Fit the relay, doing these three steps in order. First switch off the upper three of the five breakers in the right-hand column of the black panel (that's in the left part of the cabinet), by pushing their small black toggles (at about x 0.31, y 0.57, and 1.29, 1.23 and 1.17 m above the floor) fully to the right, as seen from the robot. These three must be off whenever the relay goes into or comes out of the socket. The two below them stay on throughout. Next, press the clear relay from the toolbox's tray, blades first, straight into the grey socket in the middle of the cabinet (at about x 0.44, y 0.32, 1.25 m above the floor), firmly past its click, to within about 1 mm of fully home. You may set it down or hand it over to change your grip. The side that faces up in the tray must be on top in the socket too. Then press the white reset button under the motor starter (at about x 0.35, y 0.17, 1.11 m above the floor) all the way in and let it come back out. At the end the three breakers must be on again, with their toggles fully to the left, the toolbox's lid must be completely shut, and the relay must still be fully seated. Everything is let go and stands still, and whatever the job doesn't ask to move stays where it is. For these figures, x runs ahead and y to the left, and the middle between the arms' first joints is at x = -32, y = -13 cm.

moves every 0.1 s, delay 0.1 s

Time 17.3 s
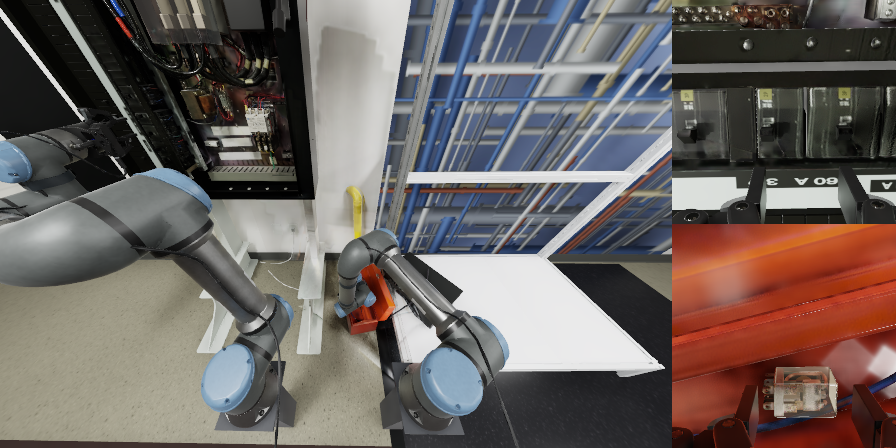C540 R529805411500600500493500400053 L329535429502500600500600500042

R500503500
R500502501
R500502501
R500503501
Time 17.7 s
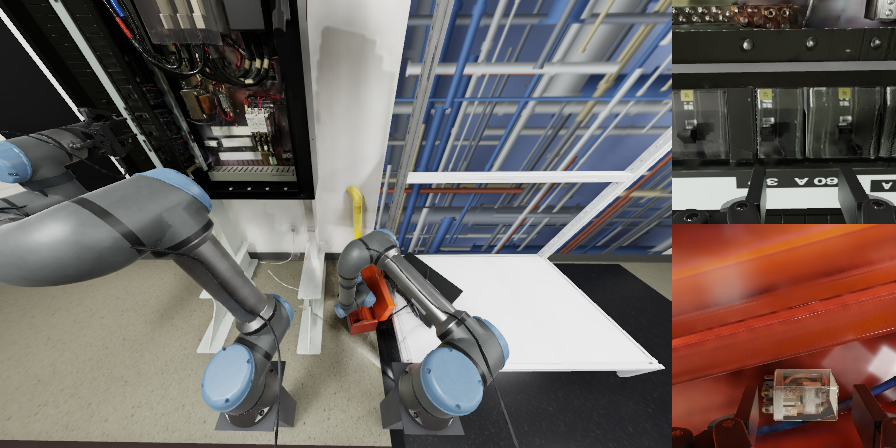C540 R529806411500600500493500400053 L329535429502500600500600500042

R500502500
R500502500
R500502500
R500503500
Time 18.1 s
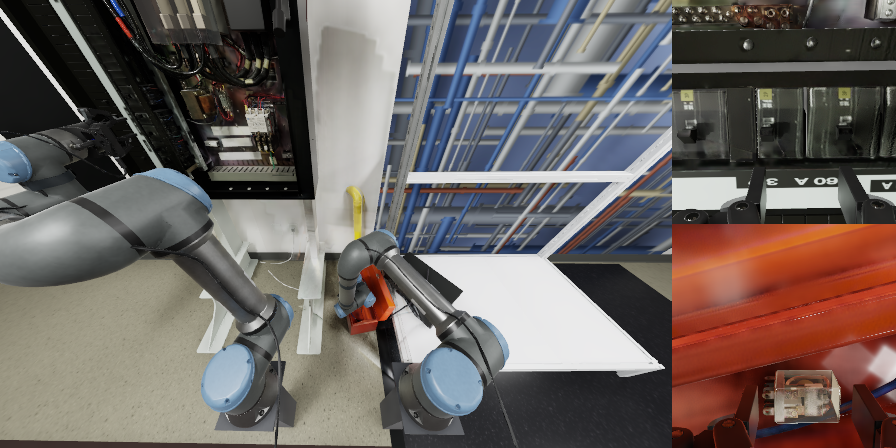C540 R529807411500600500493500400053 L329535429502500600500600500042

R500503500
R500503500
hold
hold
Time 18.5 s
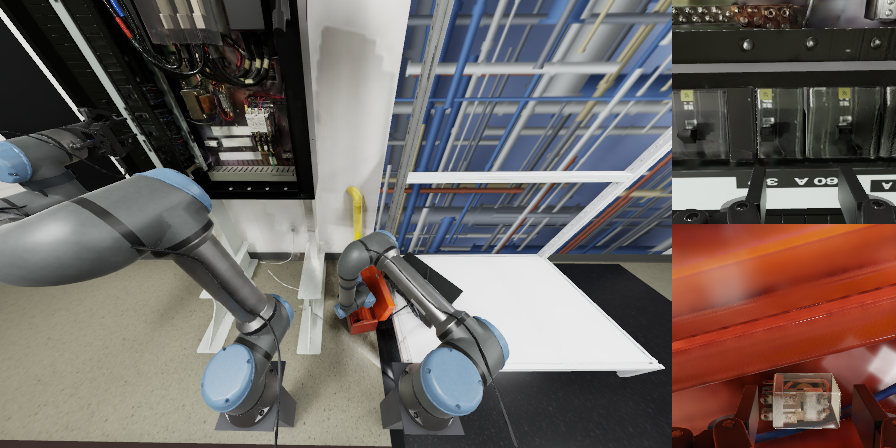C540 R529808411500600500493500400053 L329535429502500600500600500042

hold
hold
R500500500500500500460
R500500500500500500460
R500500500500500500461
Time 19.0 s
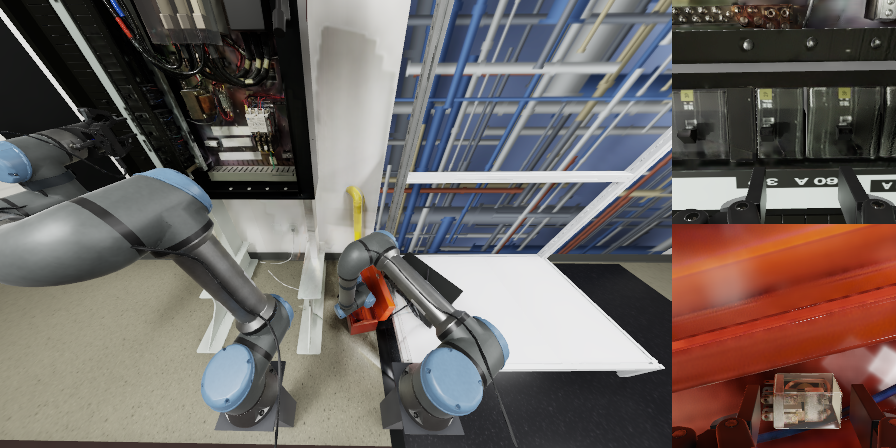C540 R529808411500600500493500400044 L329535429502500600500600500042

R500500500500500500475
R500497500500500500475
R500494500500500500475
R500474500
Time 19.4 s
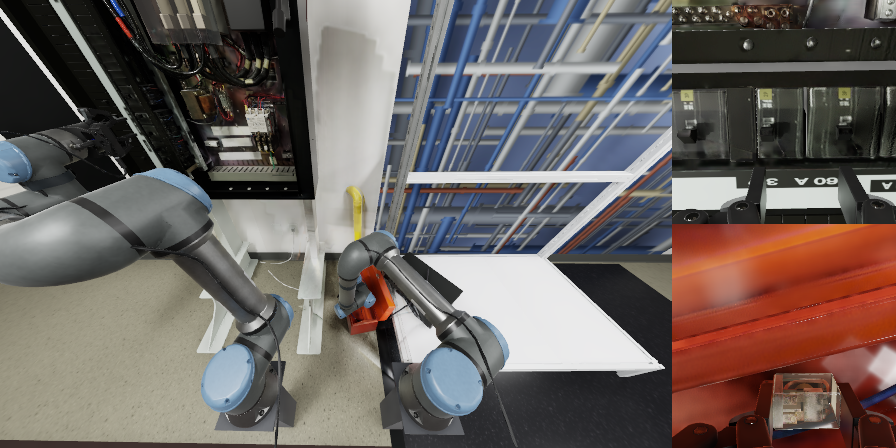C540 R529807410500600500493500400037 L329535429502500600500600500042

R499456502
R497445500
R494447499
R481453492
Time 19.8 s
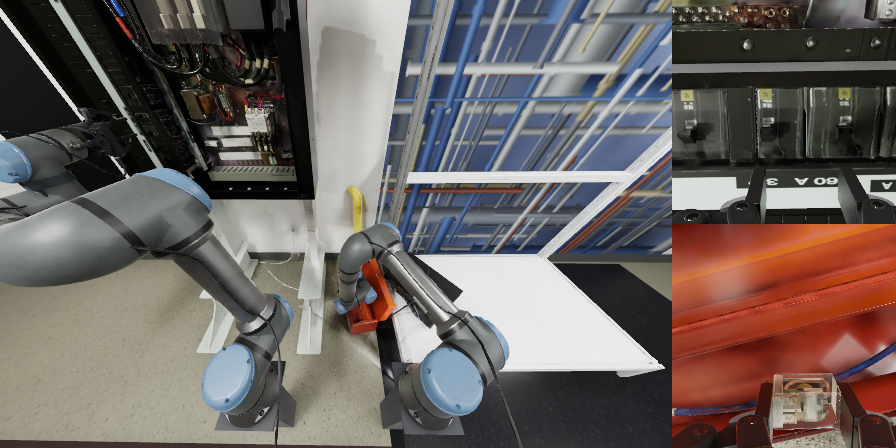C540 R529793410500600500493500400037 L329535429502500600500600500042

R470458487
R457462480
R453462477
R468474485
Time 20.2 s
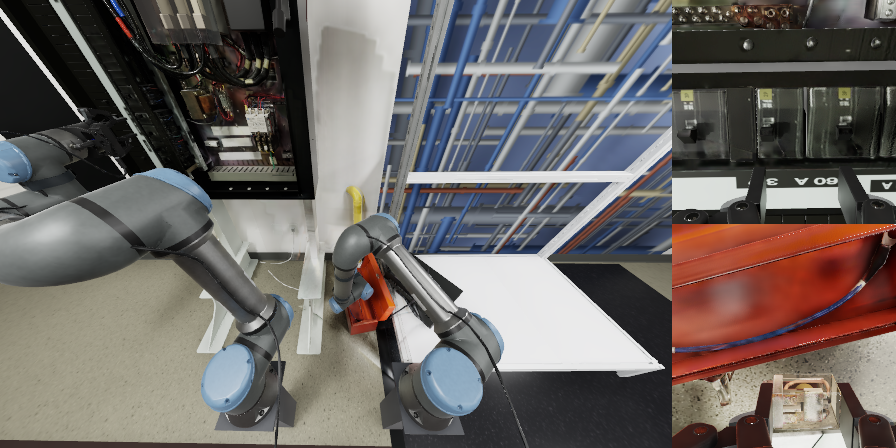C540 R516777404500600500493500400037 L329535429502500600500600500042

R486488494
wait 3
R496506499
R486527493
R473555483500501500490
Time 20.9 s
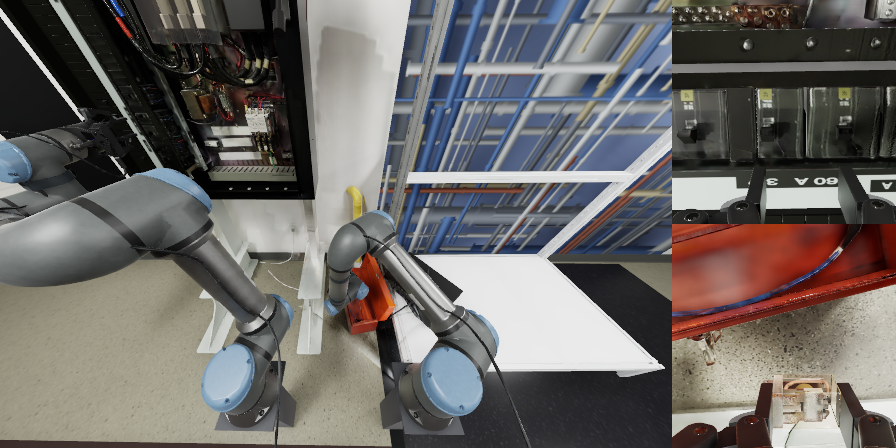C540 R510777402500600500493500400037 L329535429502500600500600500042

R466581470500502500490
R466595460500503500490
R472599452500503500490
R481592450
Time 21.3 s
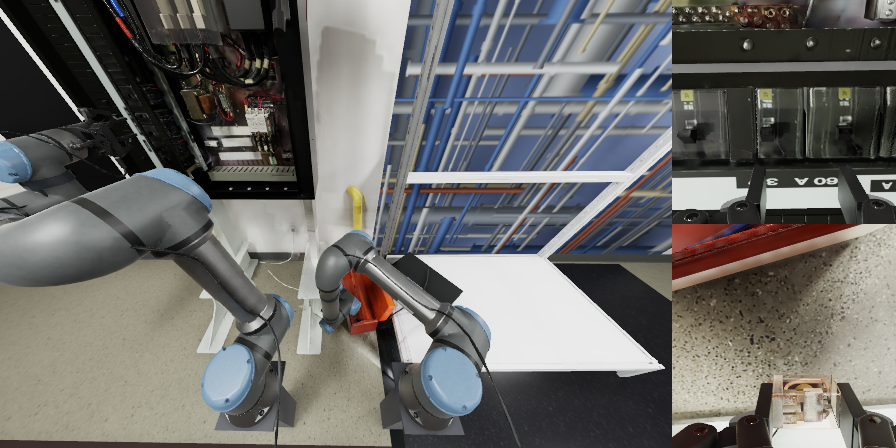C540 R500804391500600500490500400037 L329535429502500600500600500042

R491575455500502500490
R498549468
R500522486
R500505496
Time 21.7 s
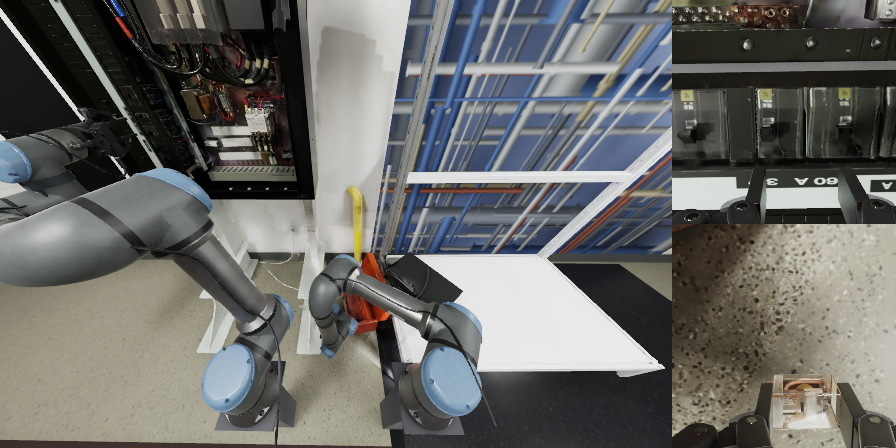C540 R496828377500600500488500401037 L329535429502500600500600500042

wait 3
R501502499
R501504500
R500505500
R500505500
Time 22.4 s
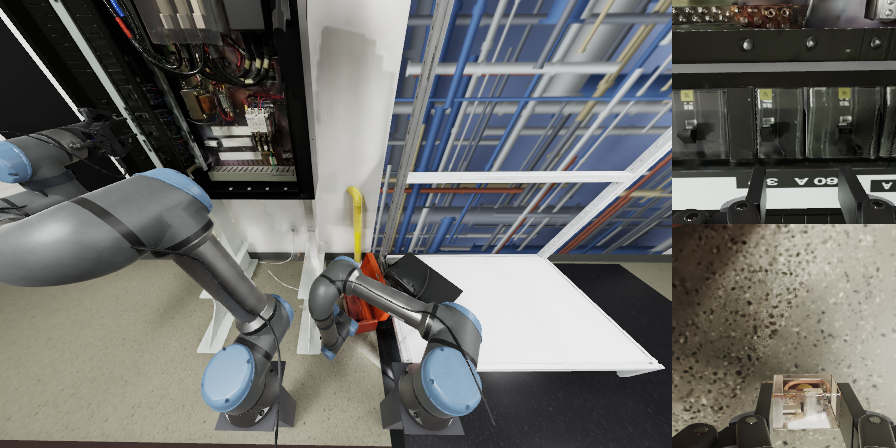C540 R496829377500600500488500401037 L329535429502500600500600500042

R501504500
R501504500
R500503500
R501503500
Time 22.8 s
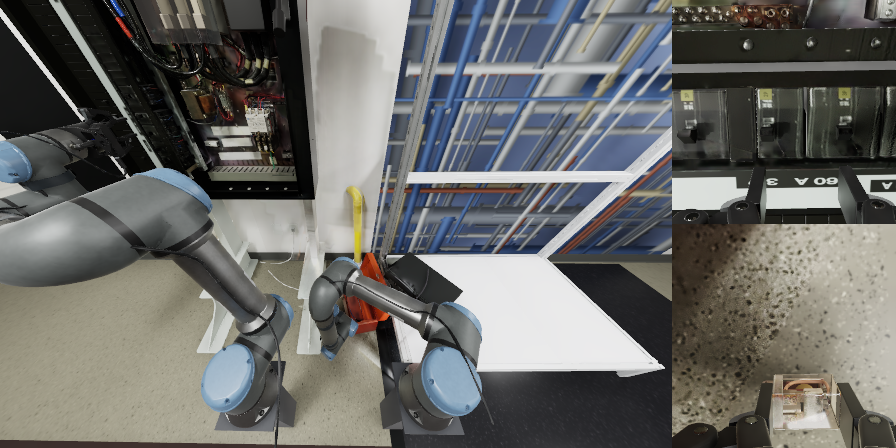C540 R496831377499600500488500401037 L329535429502500600500600500042

R500503500
R500503500
R501503500
R501503499
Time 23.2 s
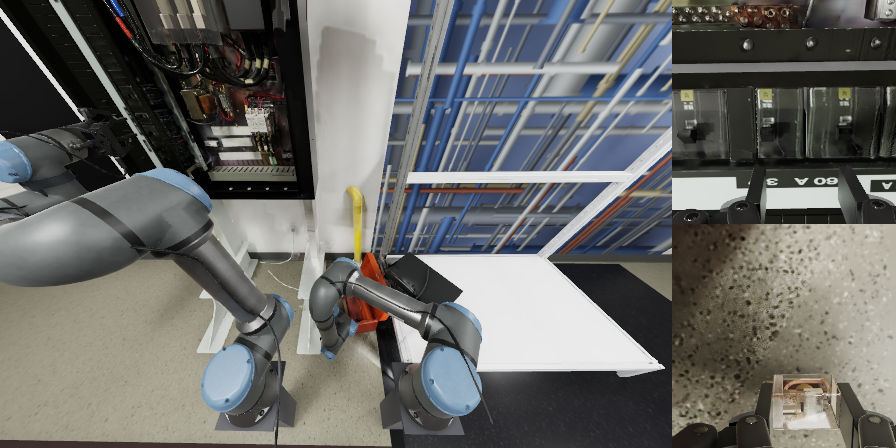C540 R496832377499600500488500401037 L329535429502500600500600500042

R501502500
R500501500500500499525
R500500500500500499525
R500501500500500500525
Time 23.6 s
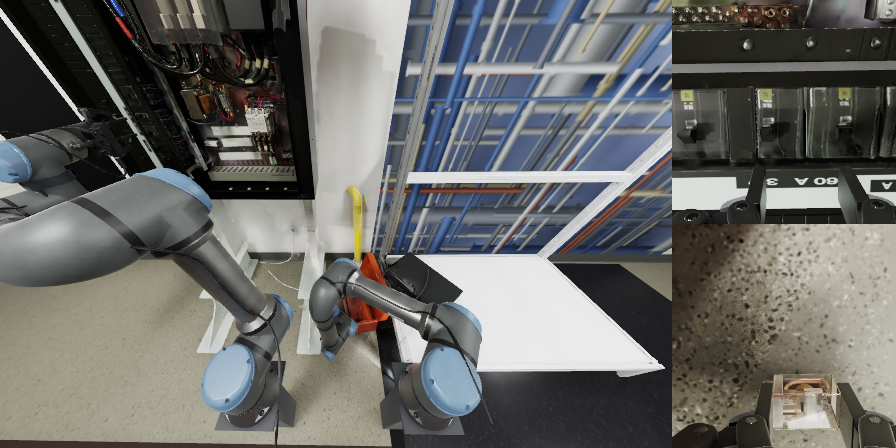C540 R497832376501600500488500401045 L329535429502500600500600500042

R499501501500500501517
R499502501500500500505
R501503500
R501503499500478499500
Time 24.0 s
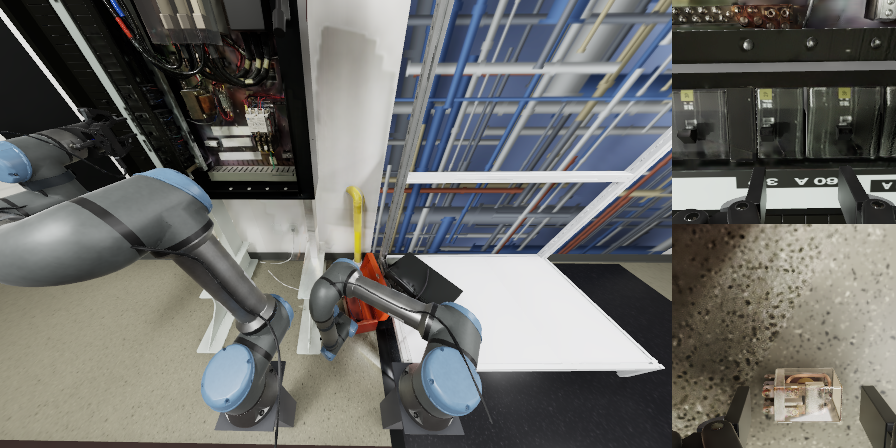C540 R496832377500600500488500401062 L329535429502500600500600500042

R501502499500455500500
R501501499500438500500
R501501499500438500500
R501501499500438499500
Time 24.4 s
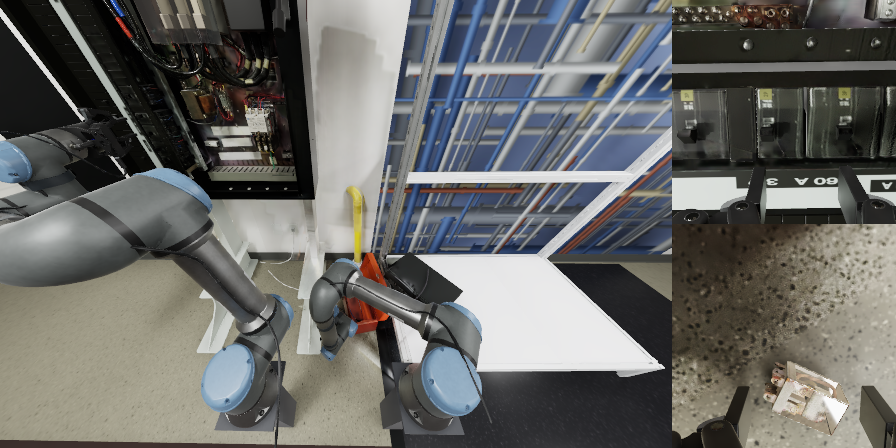C540 R496833377499600500550501413062 L329535429502500600500600500042

R501501499500438499500
R501501499500438499500
R501500500500438500500
R500500500500461500500
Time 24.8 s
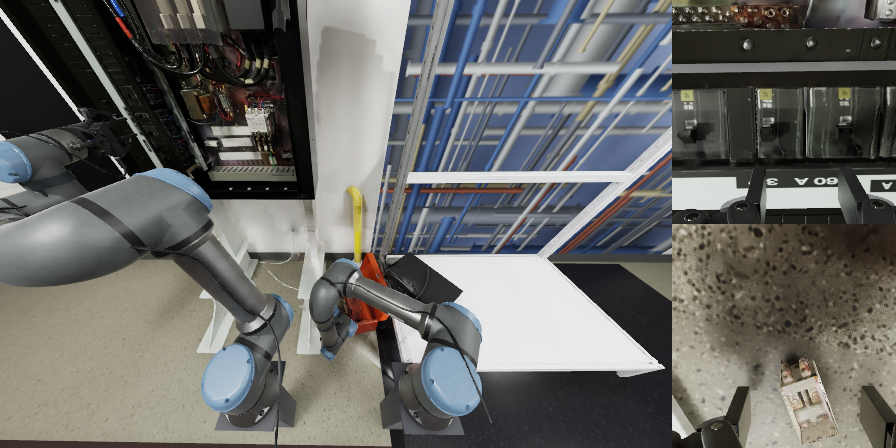C540 R496833377500600500593500464062 L329535429502500600500600500042

R501500500500483500500
hold
hold
hold
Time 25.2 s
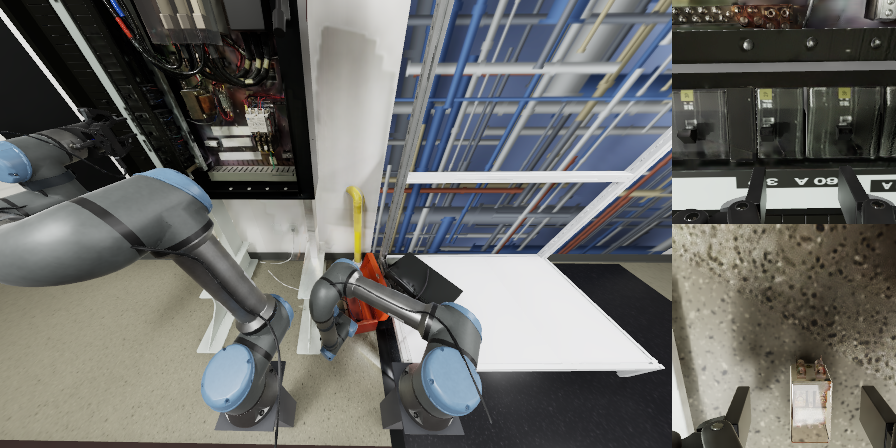C540 R496833377499600500599501489062 L329535429502500600500600500042

hold
R502501505500500499484
R503502511499500499484
R502501512500500500476
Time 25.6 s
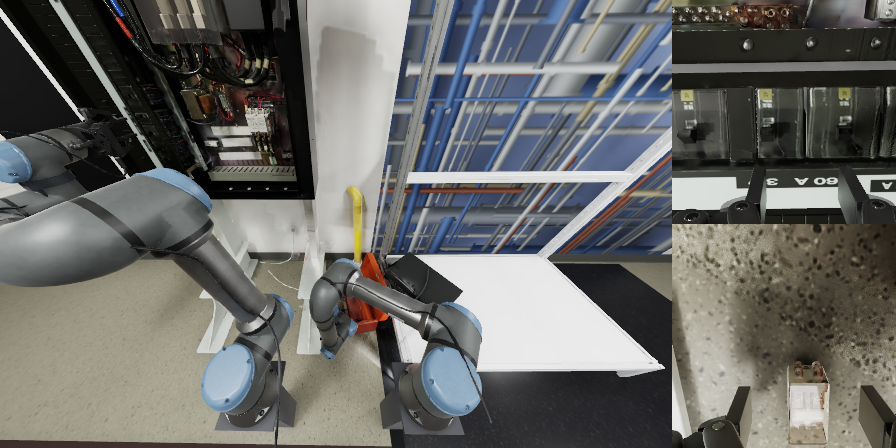C540 R497833378500600500599500488046 L329535429502500600500600500042

R501500508500500500490
R500499503500500500465
R500500502500500500473
R499499501500500501474
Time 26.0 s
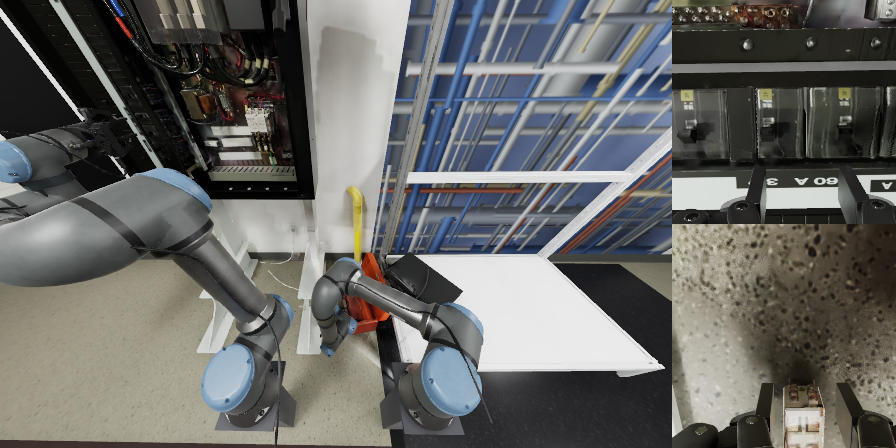C540 R498833380501600500599499488024 L329535429502500600500600500042

R498498501500500501486
R499497500500500500488
R499495501500500500488
R498472501500500500488
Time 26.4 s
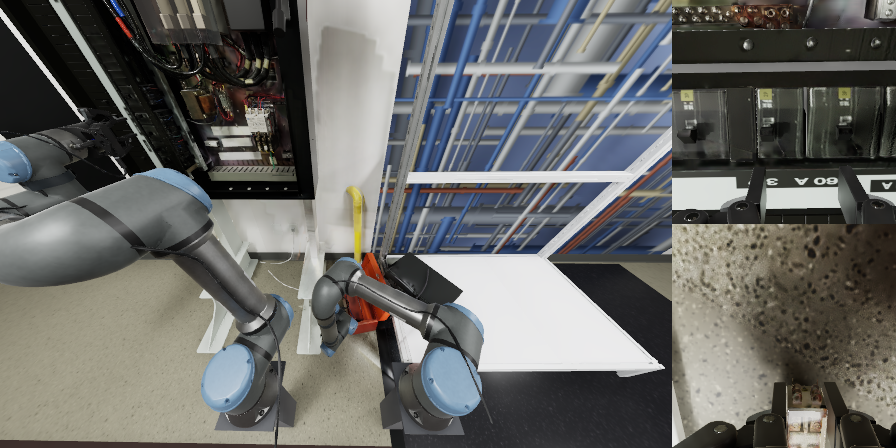C540 R498833380500600500599500488022 L329535429502500600500600500042

R498450501
R499433505
R499434509501501501490
R500435512500502500490
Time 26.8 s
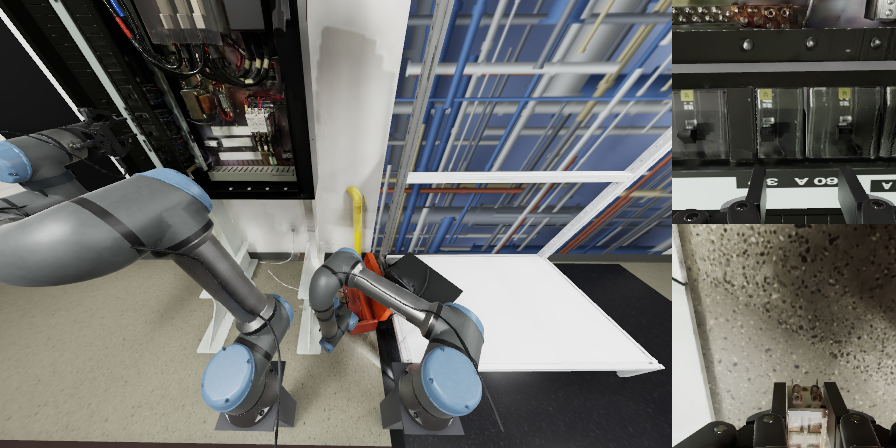C540 R497816381500600500599500488022 L329535429502500600500600500042

R500435513
R500434514500502500490
R500435513501502501490
R500435513500503501490
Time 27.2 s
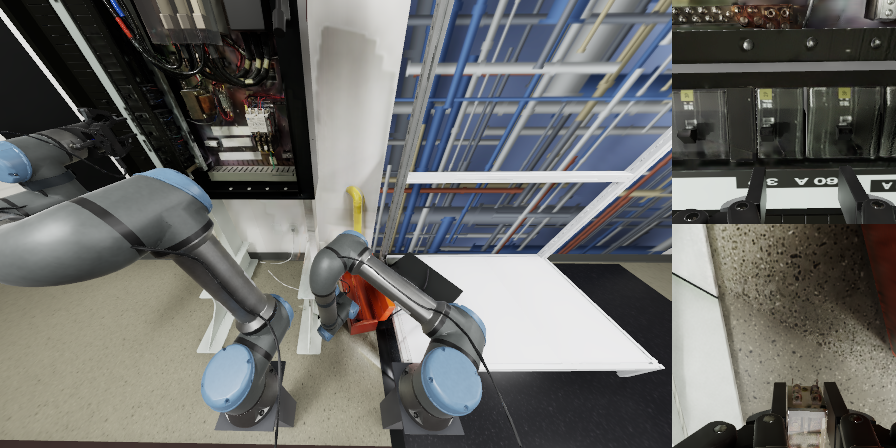C540 R498793385500600500599500486022 L329535429502500600500600500042

R501435513
R500435514500502500490
R500435513501502500490
R500435513
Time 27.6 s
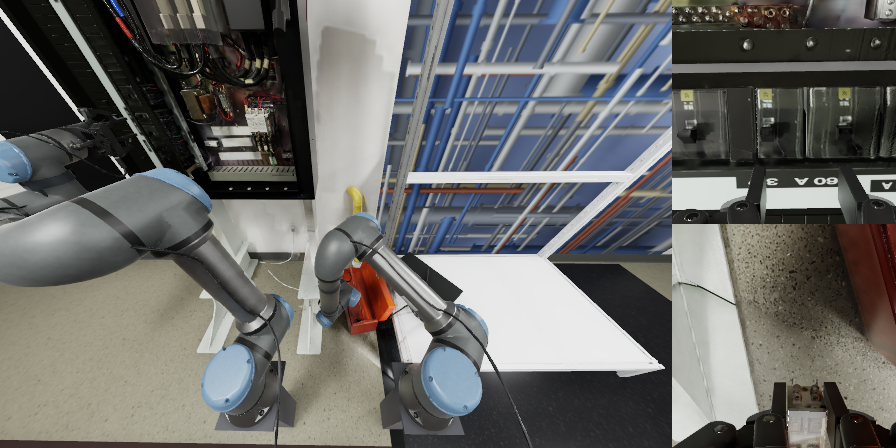C540 R498769390500600499599500483022 L329535429502500600500600500042

R501435513500502500490
R501435513500502500490
R501435513
R501435513500502501490
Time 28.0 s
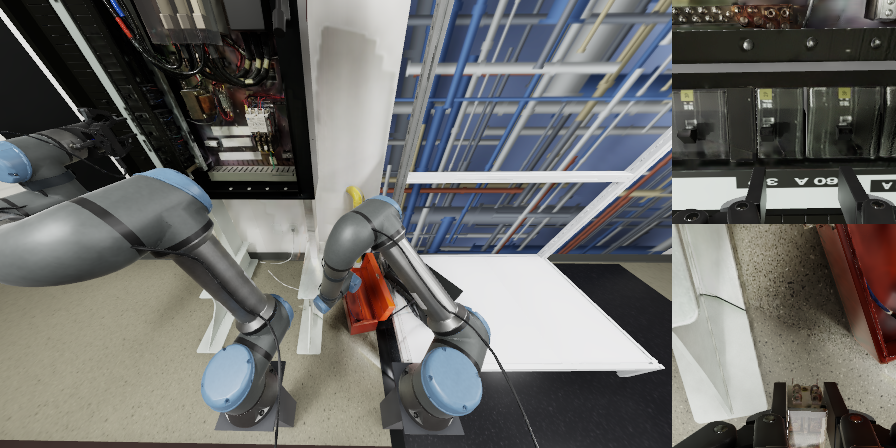C540 R499743395500600500598500480022 L329535429502500600500600500042

R501435514500502500490
R501435513500503500490
R500434513
R501435513501502501490
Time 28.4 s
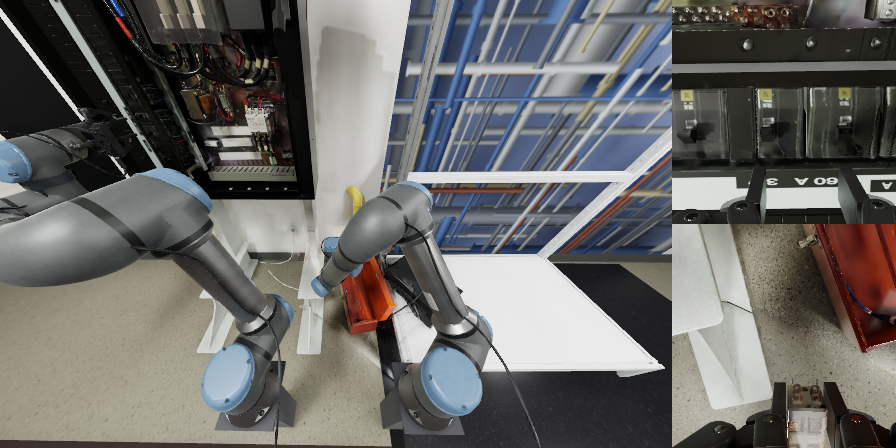C540 R499723399501600499597499478022 L329535429502500600500600500042

R500435514500502501490
R501435513
R500434514500502500490
R501435513501502500490
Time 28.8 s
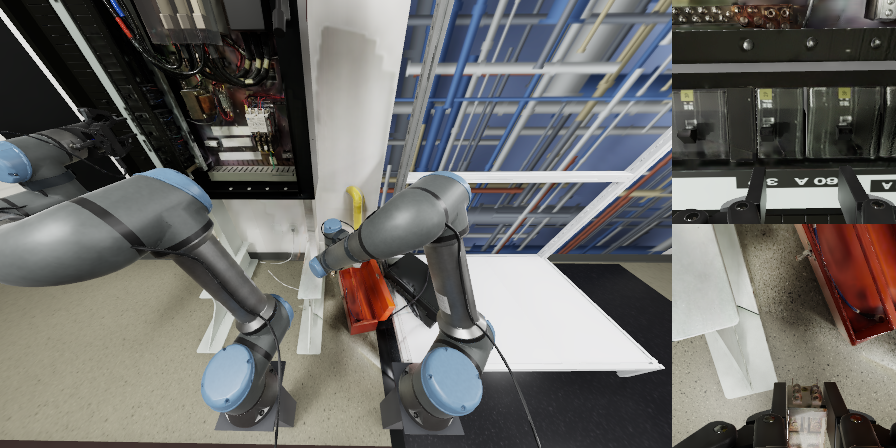C540 R500700403500600499597500475022 L329535429502500600500600500042

R500434514501503500490
R501435513
R501435513500502501490
R501435513500502501490
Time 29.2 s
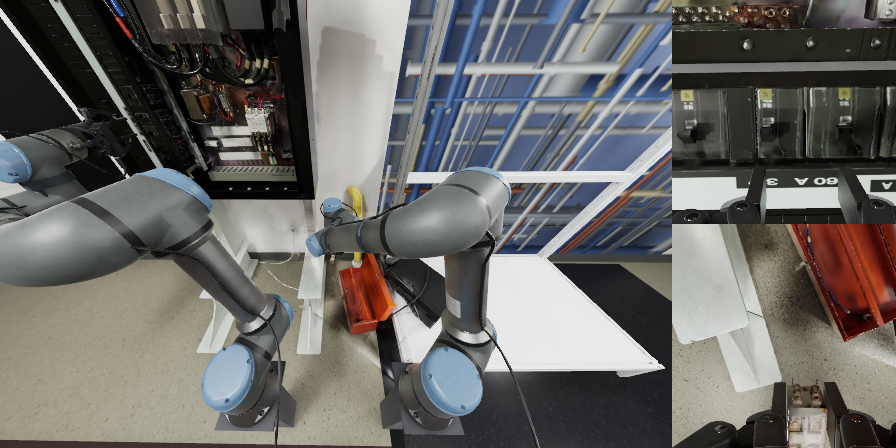C540 R500674408500600500596499473022 L329535429502500600500600500042

R501434513
R501434513500502500490
R501435513500502500490
R501435513500503500490
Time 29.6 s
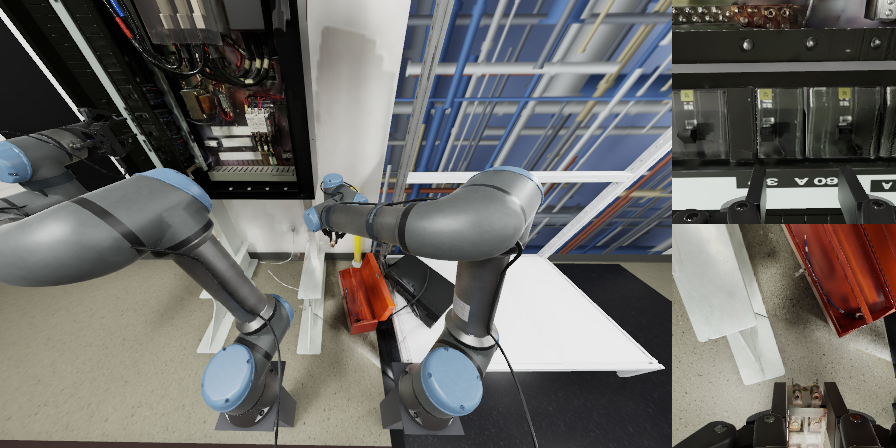C540 R501653412500600499596500470022 L329535429502500600500600500042

R501435513
R501434513501502500490
R501435513501502500490
R501435513
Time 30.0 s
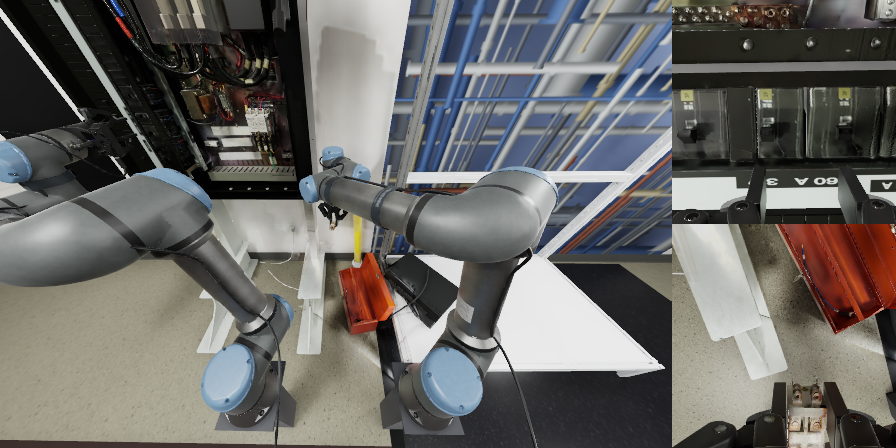C540 R501630417500600499595499468022 L329535429502500600500600500042

R502435513500502501490
R501436512500502500490
R501437512500503500490
R500460508
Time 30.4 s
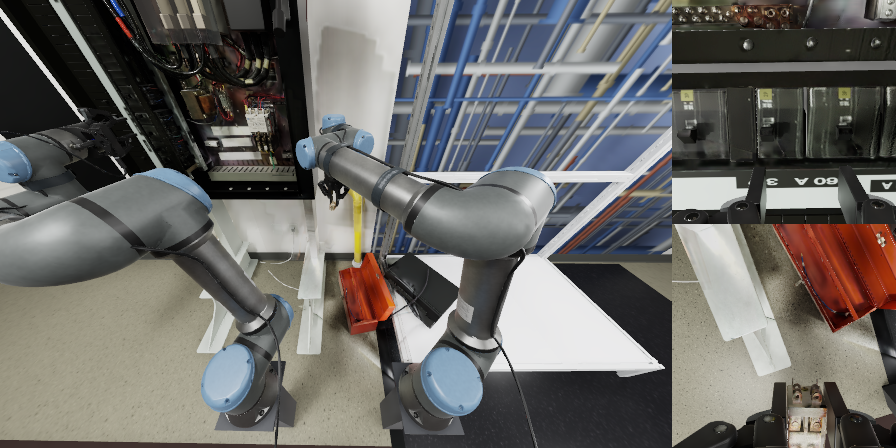C540 R501603422500600500594500465022 L329535429502500600500600500042

R501484504
hold
hold
hold
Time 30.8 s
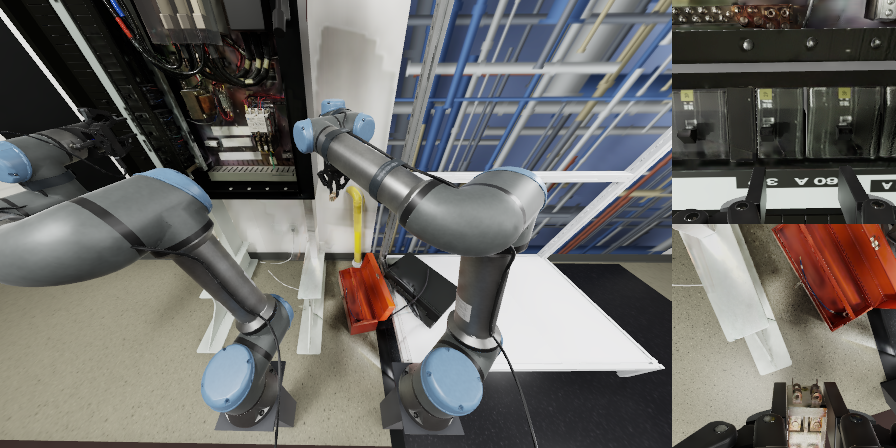C540 R502599423500600500593500464022 L329535429502500600500600500042

hold
L505500499
L519501496
L539501490500502500500
L559503484
L573506479500504500500
L584512476500503500500
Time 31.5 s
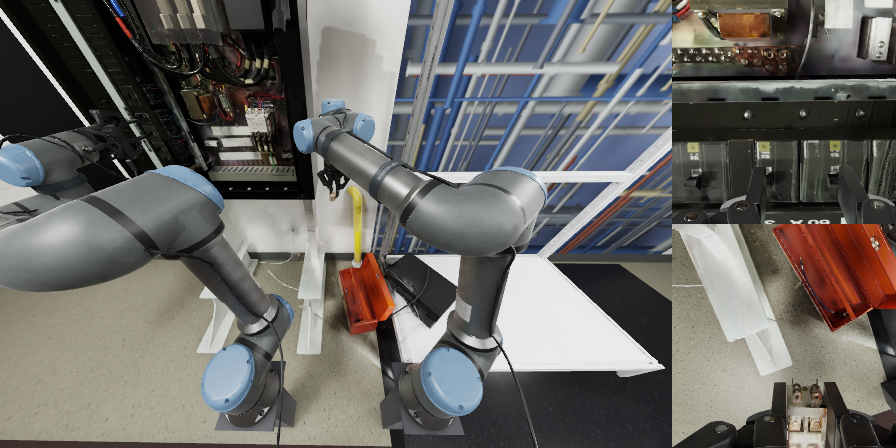C540 R502599423500600500593500464022 L347536424504500600500600500042

L588517474500504500500
L589522473500503500500
L582524474500503500500
L573524476500503501500
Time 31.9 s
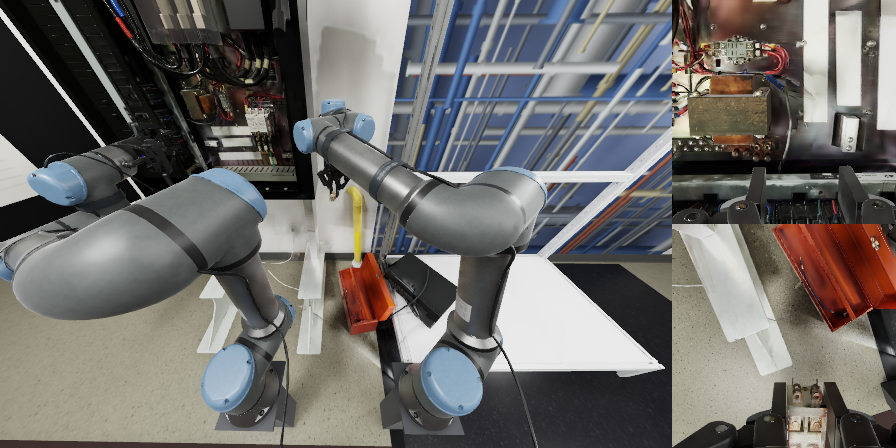C540 R502599423500600500593500464022 L374542416508500600501600500042

L556521481
L536515488
L517507495
L505501499
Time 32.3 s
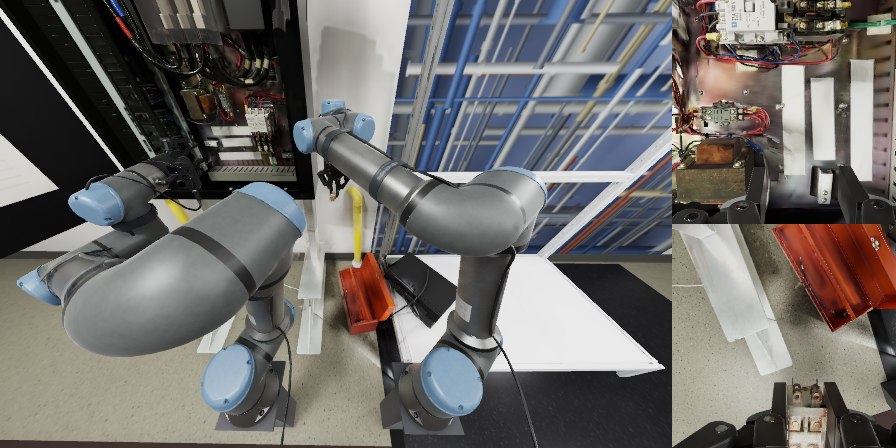C540 R502599423500600500593500464022 L393549409510500600500600500042

L501500500
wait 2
L503502502
L511508508500502500500
L524516517
L538525525500504499500
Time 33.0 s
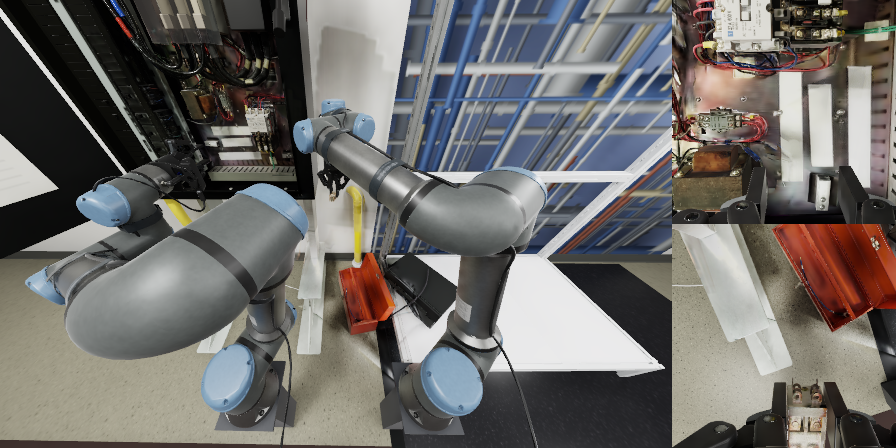C540 R502599423500600500593500464022 L397552412511500599500600500042

L552532530500504499500
L565538531500506499500
L579543529500506500500
L589545523500507500500
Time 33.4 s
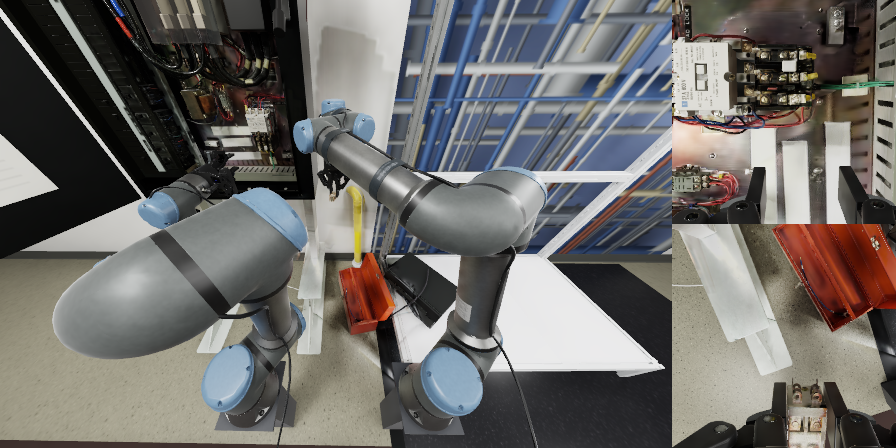C540 R502599423500600500593500464022 L419564423517500598500600500042

L597547515500507500500
L601546505500507500500
L602545494500507500500
L599542483500506500500
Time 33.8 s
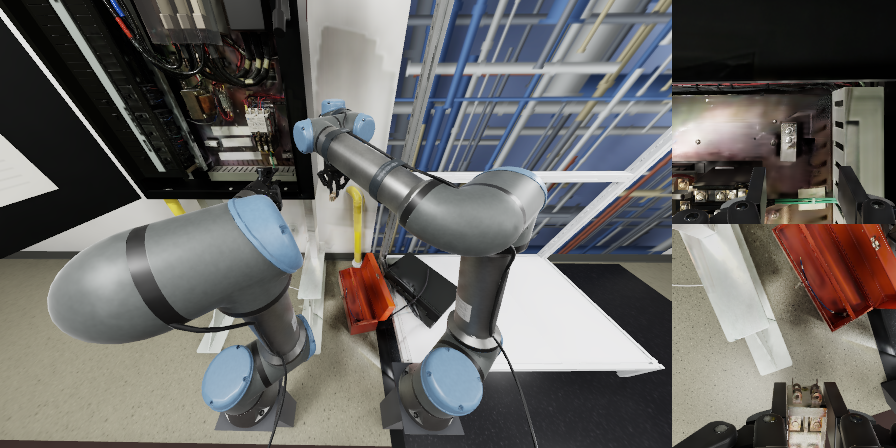C540 R502599423500600500593500464022 L450579426525500597500600500042

L592539475500506500500
L581534469500506500500
L568529467500505500500
L555523468499504500500
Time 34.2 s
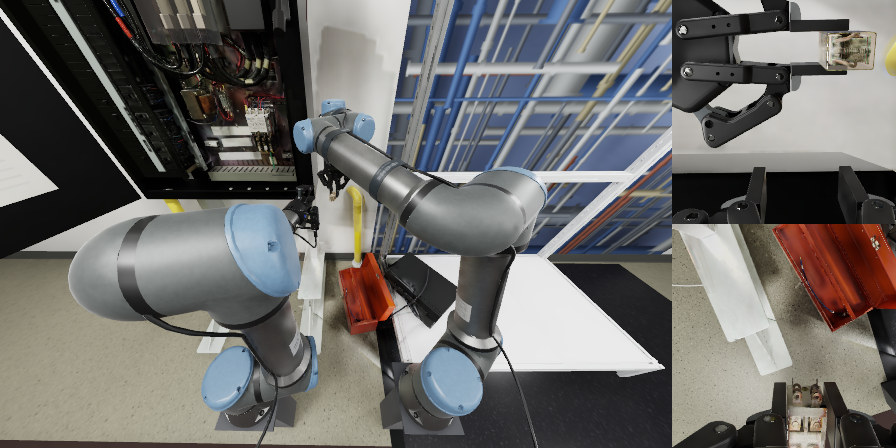C540 R502599423500600500593500464022 L482592417532500595500600500042

L540517474499503500500
L523510483
L510505492
L502502498
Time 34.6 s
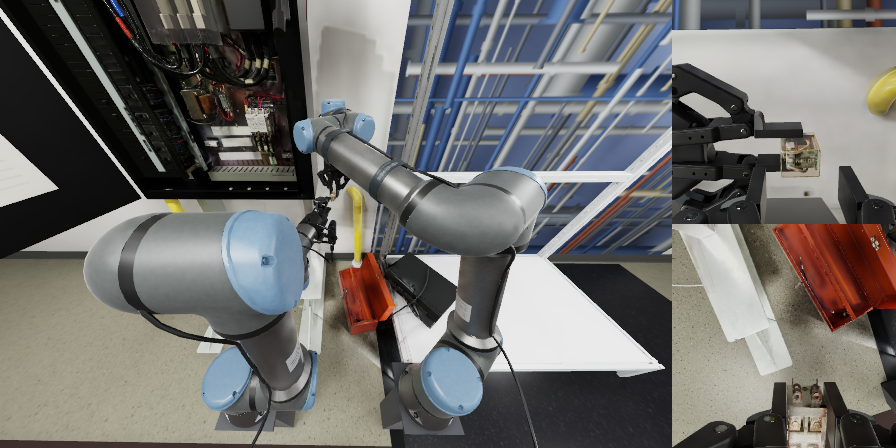C540 R502599423500600500593500464022 L496598409536500593500600500042

hold
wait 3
L500500504500501500500
L501500507
L501499510500502500500
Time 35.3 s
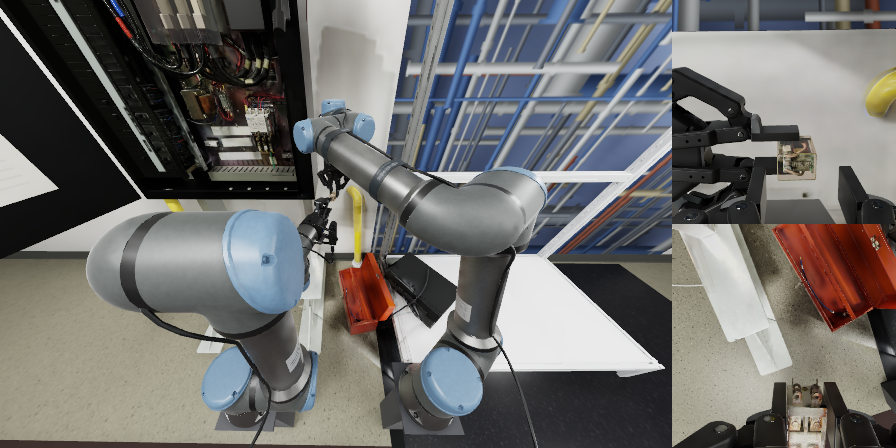C540 R502599423500600500593500464022 L496599409536500593500600499042

L501499510500502500500
L500499510500503500500
L500500510
L501500510500502500500
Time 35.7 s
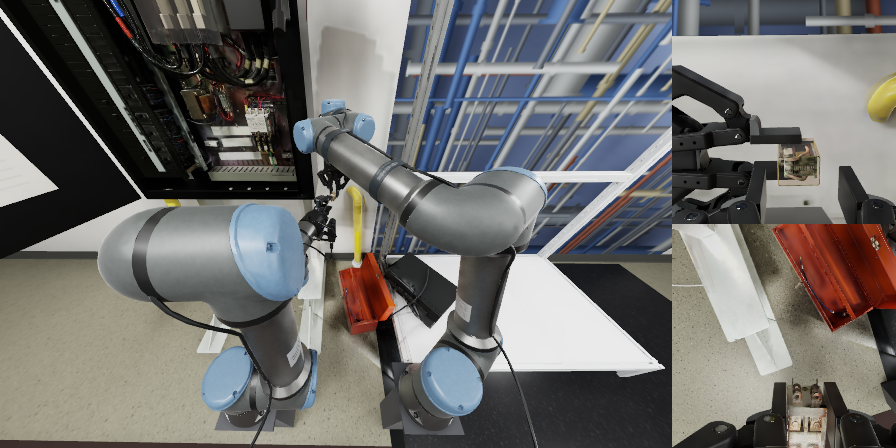C540 R502599423500600500593500464022 L496598412539500592500600499042

L502499509
L502499507
L501499506
L502500506
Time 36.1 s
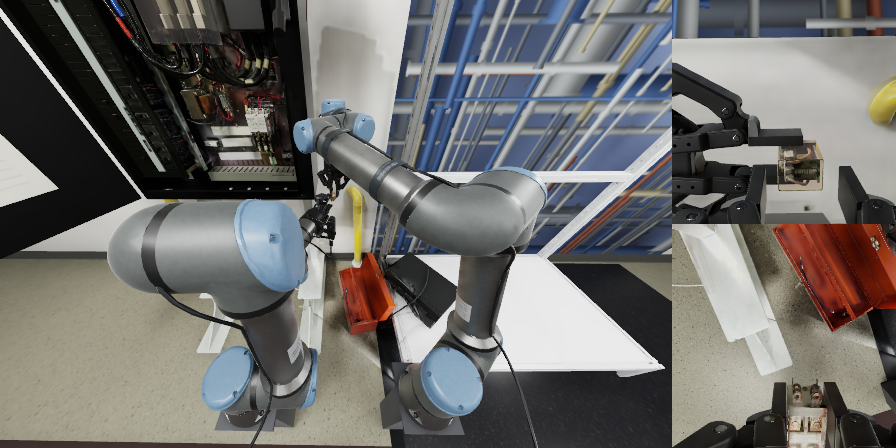C540 R502599423500600500593500464022 L497598415540500592500600499042

L502499506
L502500504
L502499504
L502500504
